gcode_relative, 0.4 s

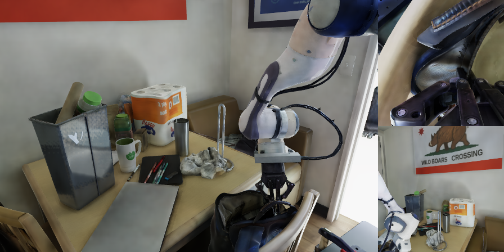R 346 -52 64, -48 31 -82, 69 71 -14, 6. Camera -55 507 620, 80 -47 -37, -51 -86 -3

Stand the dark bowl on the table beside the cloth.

G91 G1 X12.7 Y14.4 Z85.0 A-0.1 B1.7 C0.2 S0.4
